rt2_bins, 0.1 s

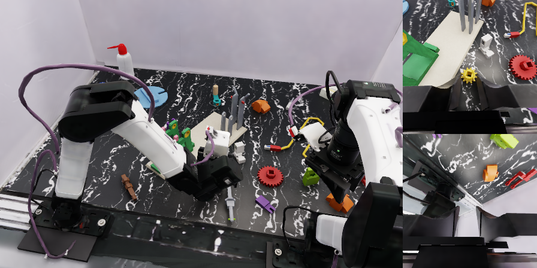R 104 -336 159, 5 -3 -100, 76 -64 6, 45. L 221 -38 31, 92 -8 -38, -8 -100 0, 39. Camera -351 -97 716, 71 13 -69, 18 -98 0

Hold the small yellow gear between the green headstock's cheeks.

0 132 129 126 119 125 117 113 128 130 135 131 130 128 255
